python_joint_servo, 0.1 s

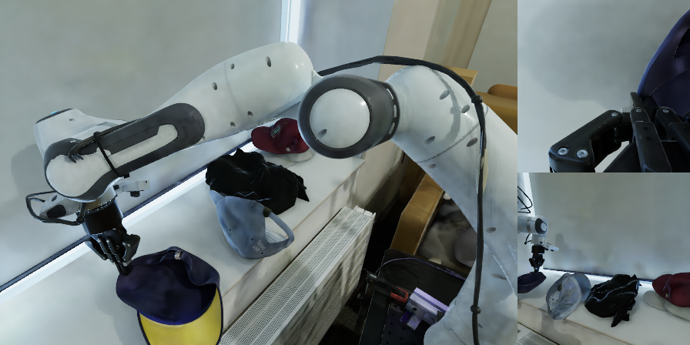R joints -1 54 25 -64 -13 102 -82, 674 204 108, -25 5 -97, -95 -21 23, 8. Camera 202 462 661, 40 -73 -55, -88 -48 0
arm.servo_j([-0.015, 0.948, 0.436, -1.121, -0.219, 1.786, -1.428])
arm.gripper.move(0.008)

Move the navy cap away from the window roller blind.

arm.servo_j([0.026, 0.940, 0.483, -1.122, -0.322, 1.669, -1.770])
arm.gripper.move(0.000)
